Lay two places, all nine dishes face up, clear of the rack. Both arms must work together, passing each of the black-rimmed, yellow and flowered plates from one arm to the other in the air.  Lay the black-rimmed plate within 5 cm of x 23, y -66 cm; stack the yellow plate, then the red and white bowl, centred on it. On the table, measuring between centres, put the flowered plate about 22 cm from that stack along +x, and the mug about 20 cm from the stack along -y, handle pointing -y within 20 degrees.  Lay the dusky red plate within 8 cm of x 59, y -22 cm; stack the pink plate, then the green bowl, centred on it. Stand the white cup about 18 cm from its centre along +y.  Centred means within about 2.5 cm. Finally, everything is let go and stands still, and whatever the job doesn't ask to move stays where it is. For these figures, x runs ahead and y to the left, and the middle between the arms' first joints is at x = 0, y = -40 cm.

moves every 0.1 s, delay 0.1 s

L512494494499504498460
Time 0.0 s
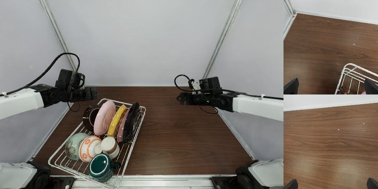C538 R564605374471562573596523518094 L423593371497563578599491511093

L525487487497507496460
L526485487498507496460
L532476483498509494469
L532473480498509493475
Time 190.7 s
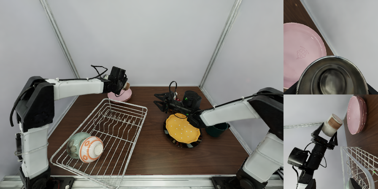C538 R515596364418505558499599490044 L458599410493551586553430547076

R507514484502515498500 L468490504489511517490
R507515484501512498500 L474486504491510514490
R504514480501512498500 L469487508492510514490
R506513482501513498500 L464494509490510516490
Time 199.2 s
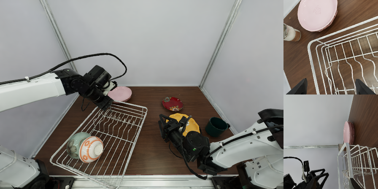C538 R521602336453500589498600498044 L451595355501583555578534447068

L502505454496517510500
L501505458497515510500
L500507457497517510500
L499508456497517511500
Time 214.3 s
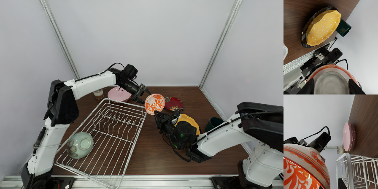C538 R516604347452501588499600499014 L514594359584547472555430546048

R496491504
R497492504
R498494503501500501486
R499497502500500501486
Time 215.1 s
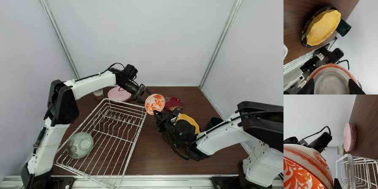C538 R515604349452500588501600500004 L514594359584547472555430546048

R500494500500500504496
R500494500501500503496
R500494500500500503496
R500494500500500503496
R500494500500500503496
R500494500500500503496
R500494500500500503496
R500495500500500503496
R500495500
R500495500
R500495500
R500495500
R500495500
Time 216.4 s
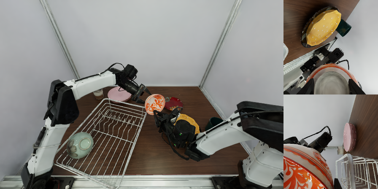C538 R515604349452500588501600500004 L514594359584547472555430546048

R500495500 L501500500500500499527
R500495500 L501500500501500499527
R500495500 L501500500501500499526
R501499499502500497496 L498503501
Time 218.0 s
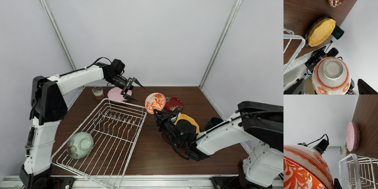C538 R515602349452499588499600501004 L497585367588545484547426548064

R512507504483497492496 L466469516514484493480
R517509503478496491496 L464465519516482492500
R520520499474496489496 L464462518518481491500
R522529495471496487496 L465461516518481490500
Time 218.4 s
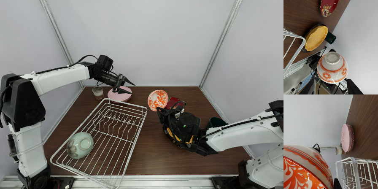C538 R520599350451510587504599490004 L487580369590543499538421548044

R524533491470497486496 L464463512518481490500
R526532489469498487496 L463465511517481490500
R529528488470500488496 L462466508517481489500
R531525486471501489496 L462466505518481489500
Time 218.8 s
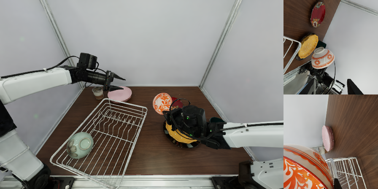C538 R529607348452538579517593466004 L475573370592535520524413543044

R533524484471502489496 L462468500518482488500
R534523482471503489496 L462468497518482488500
R534521480471504489496 L462470493519482488500
R534518479471504489496 L461470491519482487500
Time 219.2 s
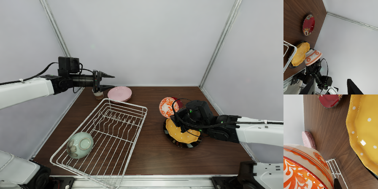C538 R540613344459561568526579445004 L463568368589524538509407535044

R534516477471504489496 L462472487519483487500
R535513475471505490496 L462473485519483487500
R525509480478504492496 L473477491516488490500
R522506479480503494496 L476479491515489490500
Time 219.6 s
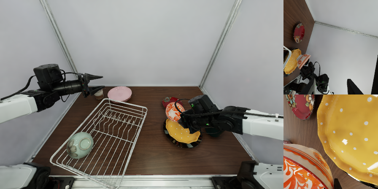C538 R551617339470581550531558425004 L451563361584507555494403521044

R519504480481503494496 L479482492514490491500
R519502482482504495497 L477488489512490491500
R514500487486504496496 L482486492510491493500
R511501487487503496496 L484483493510492493500
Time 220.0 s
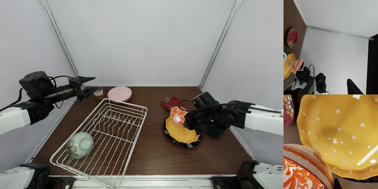C538 R556618335474588540531547417004 L446562357580498560488402514044

R510501487488503496496 L487487495509493494500
R510500489488503497496 L487493495507493495500
R509500491489503497496 L487493495507494495500
R509500491490503497496 L488491496507494495500
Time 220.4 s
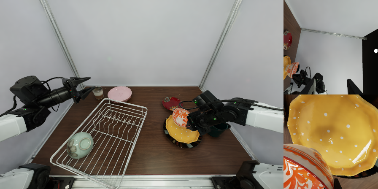C538 R559618332476591533531540414004 L443560354578492563483402508044

R508501491490502496496 L488492496507494495500
R507501491490502496496 L489493496506494496500
R507501492491502496496 L490493497506494496500
R505501494492502497496 L491493499505495497500
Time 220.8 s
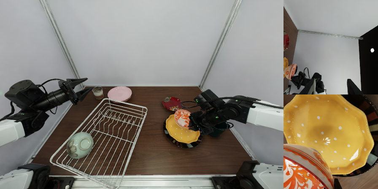C538 R561617330477593529530535411004 L441560352576488564480402504044

R504503495493501497496 L493494501504496497500
R503502496494501497496 L494495503503496498500
R502502497495501497497 L495496503503496498500
R501502498495501497496 L496497503503497498500
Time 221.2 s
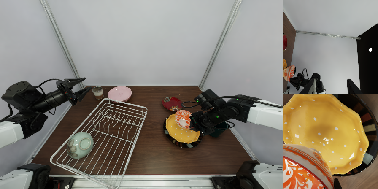C538 R562618329478594527529533410004 L440559351575486565479402502044

R501502498495501497496 L496497503503497498500
R501502498496501498496 L496497502502497498500
R501502498497501499496 L497498503
R501502497 L498500502
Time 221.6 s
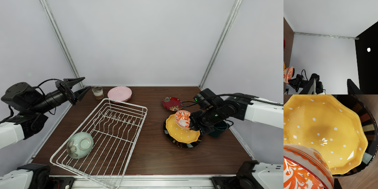C538 R562618329480595524530530409004 L439558352573483566478402499044

R501501499 L499501502
L500502501
L500502501
hold
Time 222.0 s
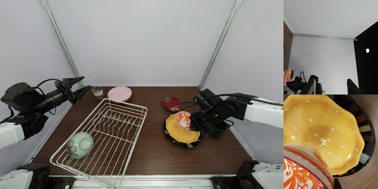C538 R562618329481595523530528409004 L439558352572482567477403498044

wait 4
R500508502499500498497
R500517502498500497496
R501522503498500496496
R501523503499500496496
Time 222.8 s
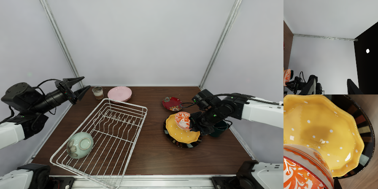C538 R562621329482596521530526408004 L438558352572482567477403499044

R502522501499500496496
R504522499499500496496
R505518498499500496514
R505514498500500497508
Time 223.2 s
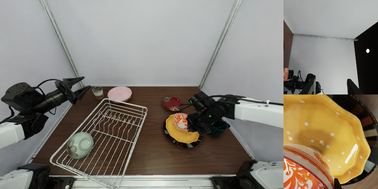C538 R561624330483597520530524408004 L439558352572482567477403499044

R505511497500500497507
R506511495499500497500
R507511494499500496500
R507512493499500496500
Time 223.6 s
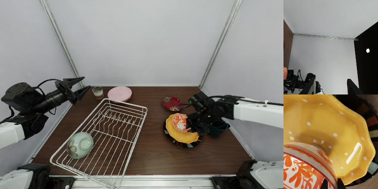C538 R561624331483596522530526408012 L439558352573483567477403499044

R506510494499500496500
R504506495499500497534
R502503497499500499534
R501502497499499499523
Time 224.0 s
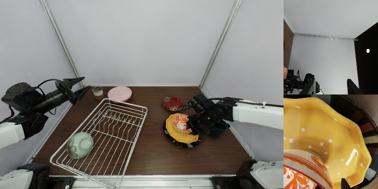C538 R563627331486597522529525408045 L439558352573483567477403499044

R501502497
R500501497
R500500498
R500500498
R500490497
R500481497
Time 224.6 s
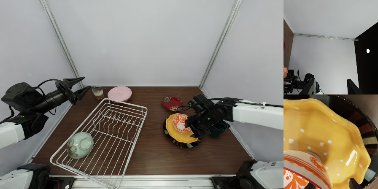C538 R563627330486597521530525408045 L439558352573483567477403499044

R494468498501495500500
R486455502505491501500
R474451505509485500500
R467454504511480499500
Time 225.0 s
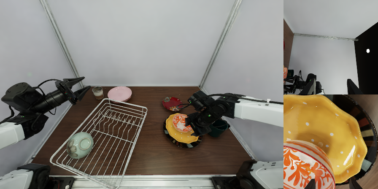C538 R561621330486597521533525409045 L439558352573483567477403499044

R462460503512477498522
R461467504512476498522
R473479504509482497515
R472480504509482498500
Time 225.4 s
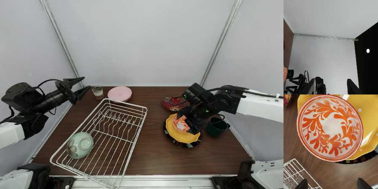C538 R549610330480594527552534422067 L439558352573483567477403499044

R468478504511482498500
R470478505510484499500
R465477504511482500500
R464477504512482501500
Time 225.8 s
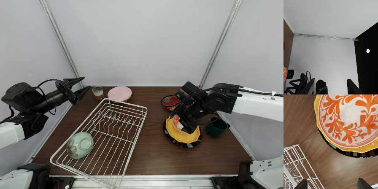C538 R540606329477593530566538435067 L439558352573483567477403499044

R467478504511484501500
R460476502512482502500
R458476503514481502500
R462478504512484503500
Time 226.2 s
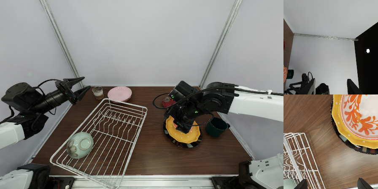C538 R531603327473591533576541450067 L439558352573483567477403499044

R458478503513482503500
R456477502514482504500
R460478503513484504500
R456479500514482504500
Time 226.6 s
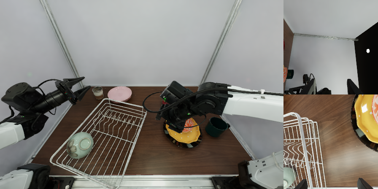C538 R520600325467588535584544468067 L439558352573483567477403499044

R454479501515482504500
R459480502513484505500
R454480500514483505500
R453481500515482506500
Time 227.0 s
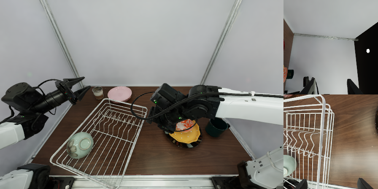C538 R511599323462585536587546483067 L439558352573483567477403499044

R457480501514484506500
R452483499515482506500
R450483499516481506500
R455482501514484506500
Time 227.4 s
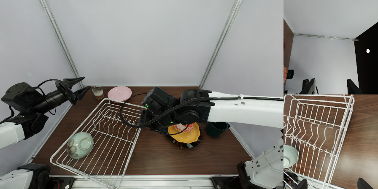C538 R500599321455581537588547504067 L439558352573483567477403499044

R452484498515483507500
R450485498516482507500
R456483499515485507500
R451486497516483507500
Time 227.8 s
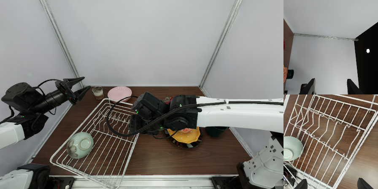C538 R489601318449578537586546523067 L439558352573483567477403499044

R449487497517482507500
R456485499515485508500
R452487498516483508500
R450488496518482508500
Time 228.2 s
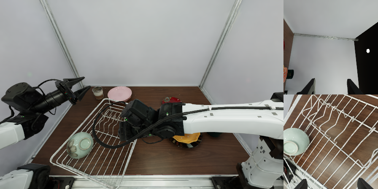C538 R481604316444575536582543538067 L439558352573483567477403499044

R456485498516485509500
R452489495517483509500
R451490494519482509500
R458487497516486509500
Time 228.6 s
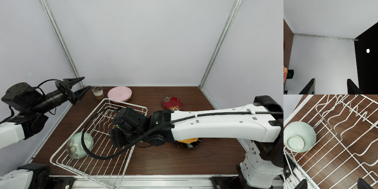C538 R471607314438570535574538555067 L439558352573483567477403499044

R455490495518484509500
R453490494519483509500
R459484497516486510500
R459487495517486510500
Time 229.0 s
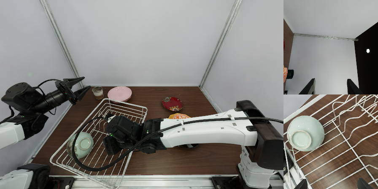C538 R461613311432565534564529572067 L439558352573483567477403499044

R462487494516487510500
R462485494516487511500
R467485495513490510500
R470483496512491510500
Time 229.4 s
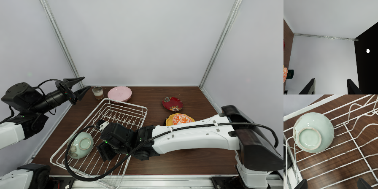C538 R456617309428562533556522580067 L439558352573483567477403499044

R472479498511492510500
R473478498510493511500
R475480497509493510500
R476481497509494509500
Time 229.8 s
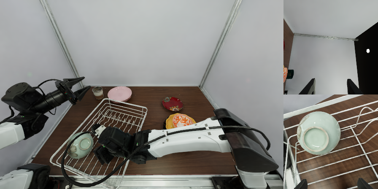C538 R452618308425558532550517585067 L439558352573483567477403499044

R477482497508494509500
R477482497508494509500
R478481497507495509500
R480479498506496509500
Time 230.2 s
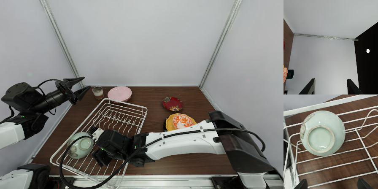C538 R449620307424557531545512588067 L439558352573483567477403499044

R482477499505497509500
R484476500504498509500
R485476501503498509500
R485476501503499509500
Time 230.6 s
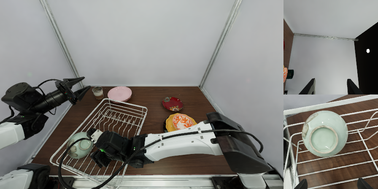C538 R448621306423556531544511589067 L439558352573483567477403499044

R486477501503499509500
R487479501502499508500
R491486500501499505500
R496494500
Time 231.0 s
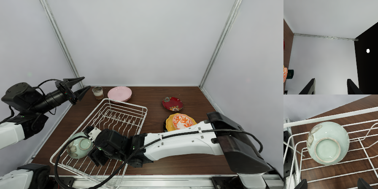C538 R445615307419549532542512590067 L439558352573483567477403499044

hold
R501504499
R502505499
R502504499
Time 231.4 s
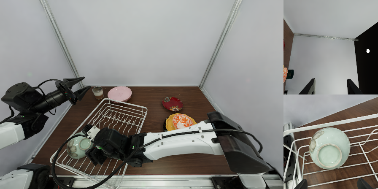C538 R444614307418548532542512590067 L439558352573483567477403499044

R502503499
R502503499
R502503499
R502503499
R502503499
R502503499
R498501503500499499500
R494499506500497500500
R486503510
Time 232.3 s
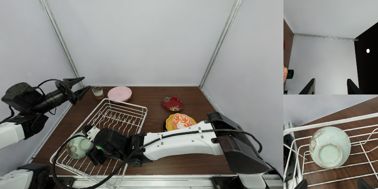C538 R444615306418549531541512590067 L439558352573483567477403499044

R478506513
R476508514
R478511517
R483509518
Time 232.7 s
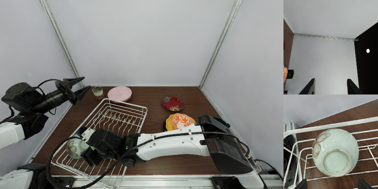C538 R437618307417549528538513591067 L439558352573483567477403499044

R484505518
R487502516
R489501515
R493500513501502500492
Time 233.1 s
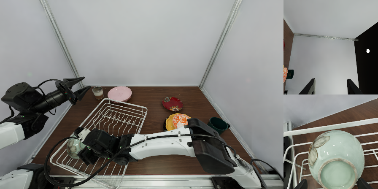C538 R433621308417549528538513591067 L439558352573483567477403499044

R497498512501501500492
R499497511501501500494
R499497508
R499496508
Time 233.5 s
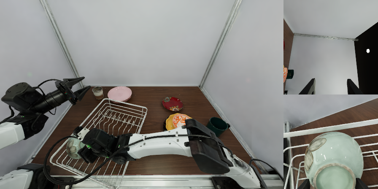C538 R432621310418549529539512591060 L439558352573483567477403499044

R499496508
R499497508500501501460
R499497508500501501460
R499498505500501501460
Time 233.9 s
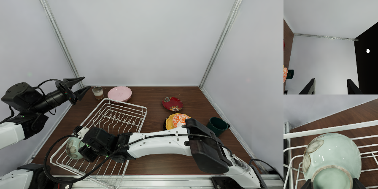C538 R431621310418549528539512591053 L439558352573483567477403499044

R499498504500501501460
R500498504500501501460
R500494503
R501490503501501503490
R503488502502501507490
R505485501504501512490
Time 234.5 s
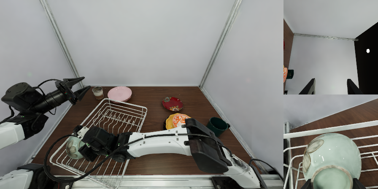C538 R431621310418549528538512591053 L439558352573483567477403499044

R508481500505501517490
R512478499506501518490
R511472498505501516490
R510466498505501513490
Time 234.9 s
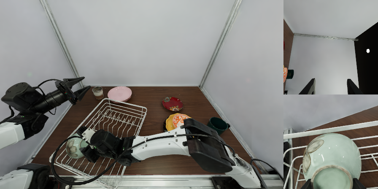C538 R432621310412538529537514592053 L439558352573483567477403499044

R510452498504501509490
R511439498503501507490
R511434497502501505490
R511430497502501505490
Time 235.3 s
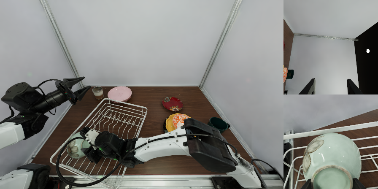C538 R434620310411536529536514592053 L439558352573483567477403499044

R511426497502501506490
R510423496501501506490
R507428497502501508490
R507424496502501508490
